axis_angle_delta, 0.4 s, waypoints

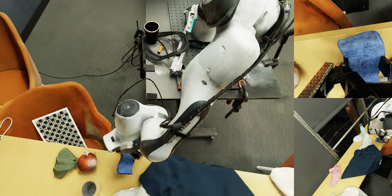R 574 -350 52, 25 -7 -96, 28 96 0, 53. Camera 717 -258 899, -46 -2 -89, -3 100 -1

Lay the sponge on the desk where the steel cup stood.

position: -10.6 3.4 9.3; rotation: -0.26 0.49 -0.83 25.5; gripper: 1.3
